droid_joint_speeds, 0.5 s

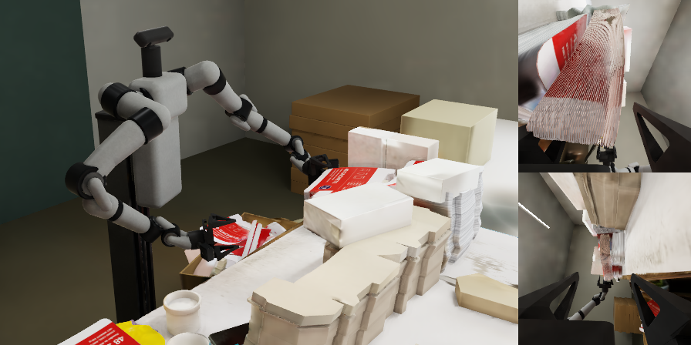R joints 14 69 -59 -120 116 -27 -51, 288 -90 87, 86 49 9, 7 5 -100, 86. L joints -16 50 -14 -44 88 50 -74, 459 406 120, 78 -63 2, -8 -6 100, 90. Camera 928 -1587 881, -33 88 -34, 94 35 0

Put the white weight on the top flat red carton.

[0.01, 0.00, 0.01, 0.00, 0.00, 0.00, 0.00, 0.03, 0.00, 0.00, 0.00, 0.00, 0.00, 0.00, 0.00, 0.00]
